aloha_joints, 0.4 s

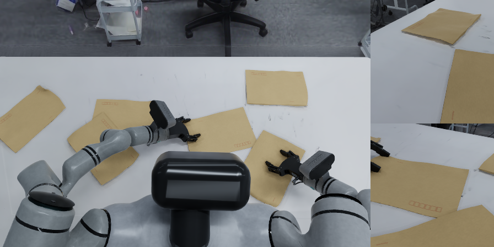R joints -23 94 -92 -83 -78 -52 90, 281 -302 18, 62 47 -63, 60 -80 0, 64. L joints -26 -106 127 72 102 27 -131, 394 -10 16, 40 -69 -60, -86 -50 0, 64. Camera -49 7 944, 45 1 -89, 1 -100 0
[-0.457, -1.852, 2.211, 1.251, 1.780, 0.470, -2.292, 1.00, -0.395, 1.634, -1.602, -1.443, -1.360, -0.899, 1.573, 1.00]

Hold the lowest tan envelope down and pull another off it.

[-0.460, -1.850, 2.215, 1.246, 1.785, 0.476, -2.298, 1.00, -0.413, 1.576, -1.537, -1.319, -1.276, -1.013, 1.455, 1.00]
